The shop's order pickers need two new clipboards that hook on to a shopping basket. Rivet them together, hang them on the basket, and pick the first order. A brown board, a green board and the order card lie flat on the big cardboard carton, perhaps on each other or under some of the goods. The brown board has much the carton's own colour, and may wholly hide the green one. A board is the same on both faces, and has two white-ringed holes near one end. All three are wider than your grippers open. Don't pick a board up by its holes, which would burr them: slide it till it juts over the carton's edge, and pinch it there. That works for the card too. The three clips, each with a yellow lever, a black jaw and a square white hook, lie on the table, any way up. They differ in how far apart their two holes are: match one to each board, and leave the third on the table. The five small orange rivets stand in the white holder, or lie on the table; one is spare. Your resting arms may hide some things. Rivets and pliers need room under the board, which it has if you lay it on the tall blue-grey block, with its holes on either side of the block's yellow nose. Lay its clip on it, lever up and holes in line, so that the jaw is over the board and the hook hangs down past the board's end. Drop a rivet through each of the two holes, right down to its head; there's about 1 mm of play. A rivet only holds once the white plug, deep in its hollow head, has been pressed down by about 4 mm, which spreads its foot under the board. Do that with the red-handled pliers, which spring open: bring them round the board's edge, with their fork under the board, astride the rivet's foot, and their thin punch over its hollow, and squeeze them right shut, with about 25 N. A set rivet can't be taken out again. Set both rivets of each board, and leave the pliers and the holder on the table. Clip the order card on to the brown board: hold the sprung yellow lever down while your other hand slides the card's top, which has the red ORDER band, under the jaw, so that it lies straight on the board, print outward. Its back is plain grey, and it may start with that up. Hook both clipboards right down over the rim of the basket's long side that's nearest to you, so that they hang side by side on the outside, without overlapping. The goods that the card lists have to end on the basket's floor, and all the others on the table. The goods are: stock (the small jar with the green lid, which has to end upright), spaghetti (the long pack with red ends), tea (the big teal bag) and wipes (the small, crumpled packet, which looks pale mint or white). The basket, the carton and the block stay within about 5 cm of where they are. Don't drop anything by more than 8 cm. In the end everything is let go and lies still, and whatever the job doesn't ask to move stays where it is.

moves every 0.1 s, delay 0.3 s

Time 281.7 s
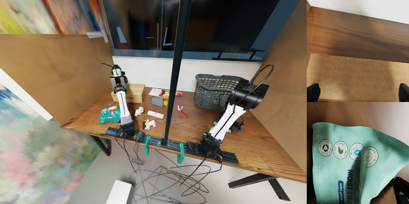C539 R640655354508599490430498429094 L412620491500577564600500499089

R501500502501500500460
R500500501501500500460
R499500501501500500460
R499500500501500500460
R499500500501500500460
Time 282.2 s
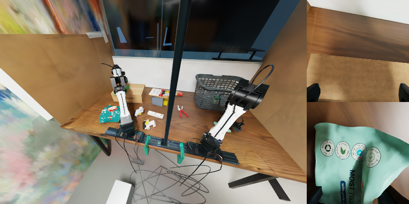C539 R640655354509599490430499429054 L412620491500577564600500499089

hold
hold
hold
hold
R502487503501500499490 L500504498
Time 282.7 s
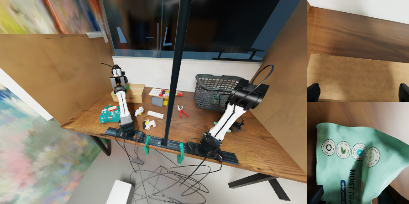C539 R640655354509599490430500429054 L412620491500577564600500499089

R505478505502500498490 L501506497
R509470508504501497490 L502509495498500499500
R515467512505501494490 L502499494
R517468514506500494490 L501491496
R514474512504500495490 L502492496
R511477509503499496490 L502491496
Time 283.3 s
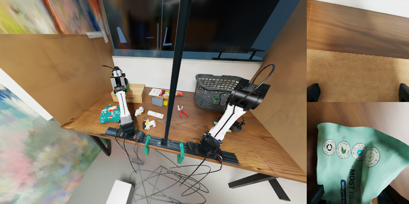C539 R639652353508599490430499429053 L412626491501578563600499499089

R510478508502499496490 L501491496
R510477507502498496490 L501491497
R511477507502498496490 L501490498
R511477506501498496490 L501490498501500501500
R511477506501498496490 L501490499
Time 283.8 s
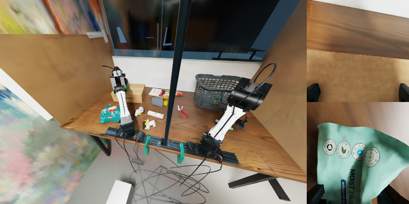C539 R640647354509599492430500429053 L412626491501578563600499499089

R511480507502499495490 L500490499
R511482507502499495490 L500490499
R511484506502500495490 L500490499
R511485506502500495490 L500490499
R511485506502500495490 L499491499
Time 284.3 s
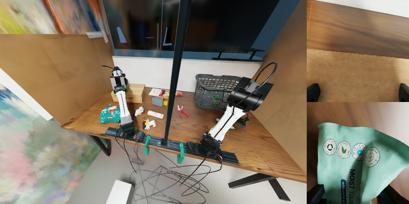C539 R641644354509599491431499427053 L412626491501578563600499499089

R511486506502500495490 L499491499
R509488505501500496490 L499491499
R505493502 L500492499
R502497500 L500496499
hold
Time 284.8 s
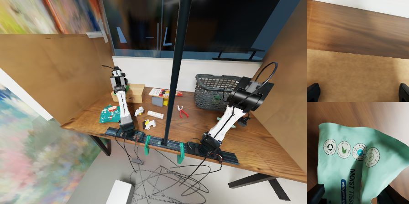C539 R642641355511599493431503427053 L412625491501577563600499499089

L499505499
L499505499
L500504500
L500503500
hold
